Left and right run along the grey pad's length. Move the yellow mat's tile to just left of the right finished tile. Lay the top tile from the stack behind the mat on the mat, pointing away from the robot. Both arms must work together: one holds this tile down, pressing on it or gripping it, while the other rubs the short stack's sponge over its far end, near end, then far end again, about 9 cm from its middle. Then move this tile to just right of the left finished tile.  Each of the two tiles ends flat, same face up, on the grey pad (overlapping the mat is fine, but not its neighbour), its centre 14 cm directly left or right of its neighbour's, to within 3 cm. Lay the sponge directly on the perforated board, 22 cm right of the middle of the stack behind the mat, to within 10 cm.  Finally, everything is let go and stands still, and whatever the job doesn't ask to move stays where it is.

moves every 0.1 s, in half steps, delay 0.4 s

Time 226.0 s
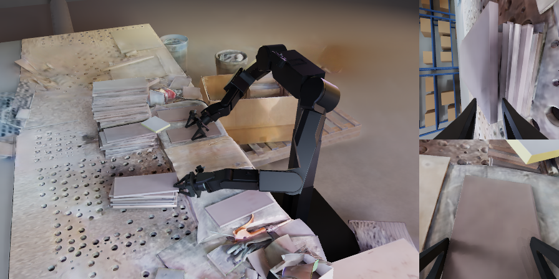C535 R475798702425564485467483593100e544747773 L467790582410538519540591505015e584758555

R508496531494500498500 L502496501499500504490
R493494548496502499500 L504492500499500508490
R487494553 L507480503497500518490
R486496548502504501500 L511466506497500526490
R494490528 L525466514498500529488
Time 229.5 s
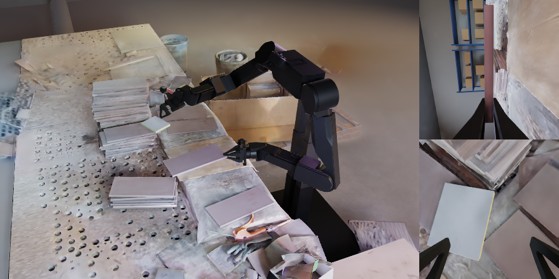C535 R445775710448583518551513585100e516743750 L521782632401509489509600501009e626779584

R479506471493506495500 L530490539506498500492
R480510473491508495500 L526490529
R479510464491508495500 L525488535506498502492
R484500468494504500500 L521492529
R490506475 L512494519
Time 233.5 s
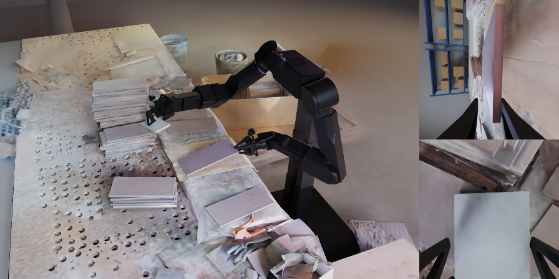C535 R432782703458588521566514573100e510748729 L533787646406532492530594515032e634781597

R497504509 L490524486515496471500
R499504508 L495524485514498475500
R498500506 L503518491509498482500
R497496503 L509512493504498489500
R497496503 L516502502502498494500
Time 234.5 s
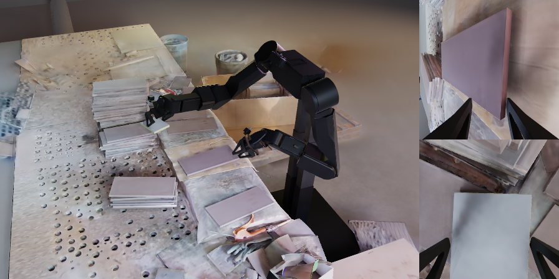C535 R432783702460589520567514573100e509749727 L535794646422563500560573534041e633783605

R506510496 L513502499
R507510492 L510504495500504496500
R504504495 L511502493500504496500
L508500490
R503504499 L507504492
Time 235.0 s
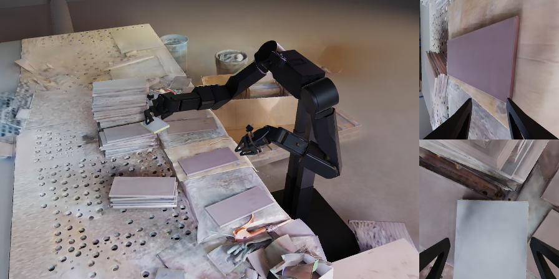C535 R431782702459589521568515572100e509749727 L537789646422562500558574534041e635782606

R502504501 L505510491
R503506503 L505514491498500495500
R501504503 L505514491498500495500
L505514491498500495500
L505512493
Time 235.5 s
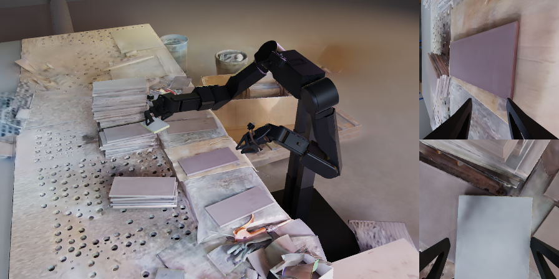C535 R431782702459589520567515573100e509749726 L538787646422562502559573534041e635782606

L503510499
L503508499
L500506500
L500504500
L500504500
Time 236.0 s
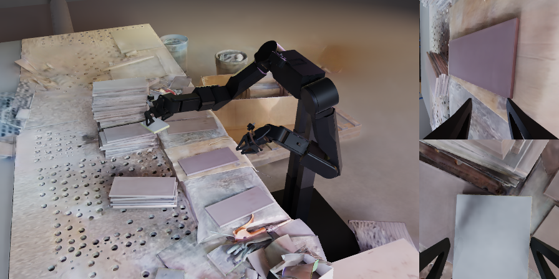C535 R432783702459589520567514572100e510750726 L538788645423563501560573534041e635782606

L500504500
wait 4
R498500499501502498500
R497502497503504497500
R496506494506504496500
R491498490506504496500
R491496490507502494500
R492500493509500493500
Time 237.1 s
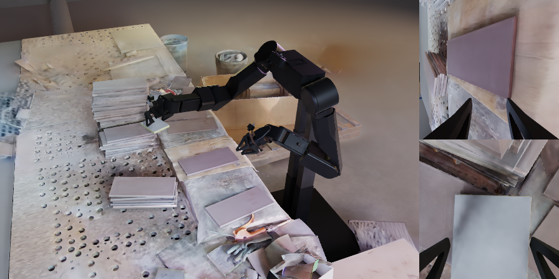C535 R432784702460589521568513572100e509750726 L538788645423564501560573534041e636782606

R495504496512500492500
R498508495510500491500
R501510496507500492500
R501510498507500494500
R503508499504500495500
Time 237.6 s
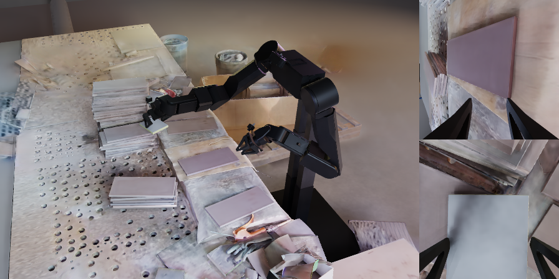C535 R431784701466590527571505571100e506746722 L538788645423564501560573534041e636782606

R504510500
R504510500
R506510500
R504510500
R504510500
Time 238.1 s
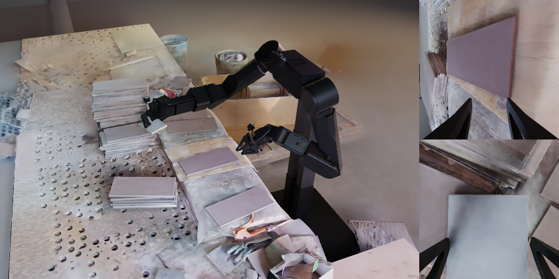C535 R430784701468590530571502570100e504744720 L538788645423564501560573534041e636782606

R504508501
R506510500
R506510502
R506510500
R506510500
R506510500
R506510500
R504508501
R504508501
R504506501497500501500
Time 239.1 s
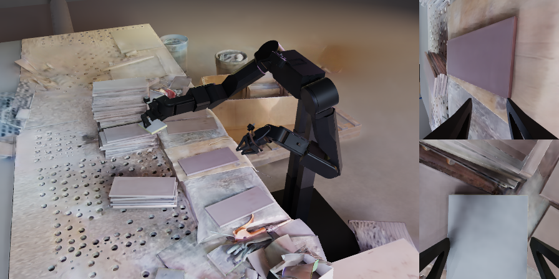C535 R430783701468590531571501570100e504744720 L538788645423564501560573534041e636782606

R502502501494500504500
R503500499488500508500
R503494497485500512500
R501492496488500508500
R500492496492500505500
R494494493494500504500
R493498491
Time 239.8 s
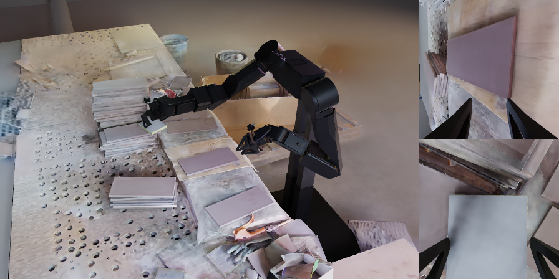C535 R430784701465589529571505570100e505745720 L538788645423564501560573534042e636782606

R492502486
R492504488
R492506493499500497500
R494506493
R500506496503502493500e495496479
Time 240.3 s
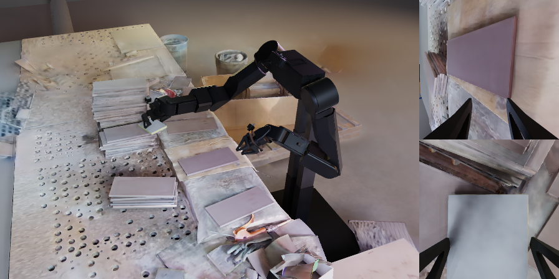C535 R429784700462589526570509570100e506747720 L538788645423564501560573534042e636782606

R503504499506502489500e492492480
R504506495506502489500
R504504501505502491500
R504506500505500493500
R502508501
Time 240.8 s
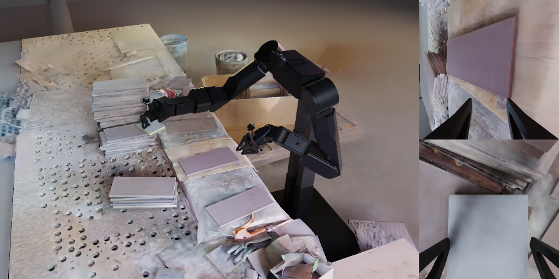C535 R427784699464589529571505571100e505746717 L538788645423564501560573534042e636782606

R504508501
R504508501
R504508501
R504508501
R504508501
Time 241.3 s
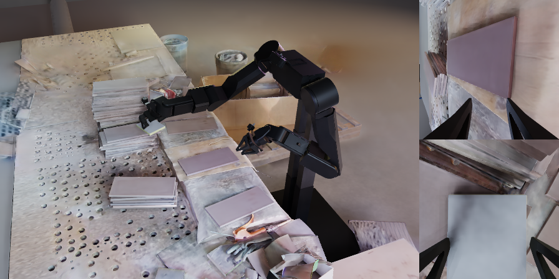C535 R427784699468590531571501570100e504745715 L538788645423564501560573534042e636782606

R504508501
R504508501
R504508501
R504508501
R504508501
R504508501
R504506501497500501500
R502504501494500504500
R503502499488500510500
R503498499482498513500
R503496499485498512500
R500492500488500508500
R496490500493500506500
R492490499496500505500
R491490495
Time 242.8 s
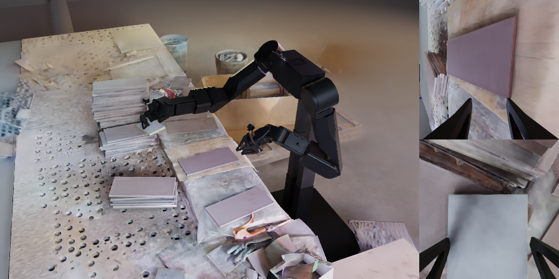C535 R427784698463589526570509571100e506748716 L538788645423564501560573534042e636782606

R492490493
R493490495e502506488
R493488497e503504491
R495492496
R495492502
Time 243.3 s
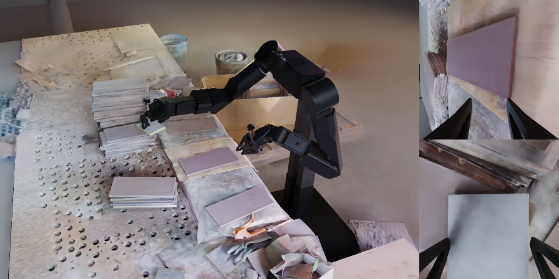C535 R427785698461589524569512571100e508750716 L538788645423564501560573534042e636782606

R494488504
R496488505
R494488504
R495490502
R496492500
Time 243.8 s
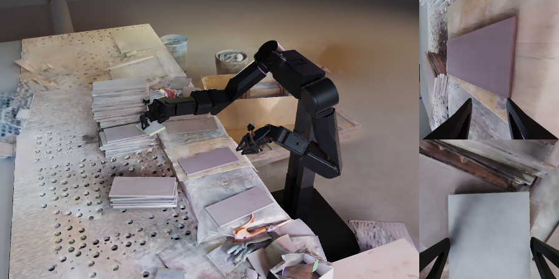C535 R427785697461589523570512571100e508750715 L538788645423564501560573534042e636782606

R496492499
R498492499
R498494499
hold
hold
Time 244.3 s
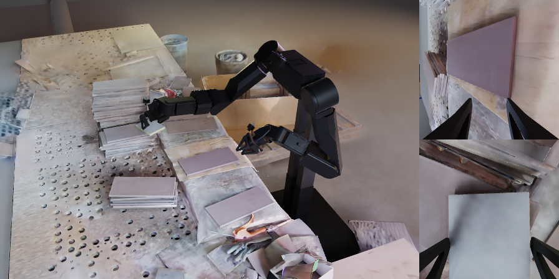C535 R427785697461589522570513570100e508750715 L538788645423564501560573534042e636782606

hold
R498502499503500497500
R494504498507500494500
R494506500510502491500
R493504497512502490500
R496506492511500489500
R500510489511498489500
R500508494507498492500
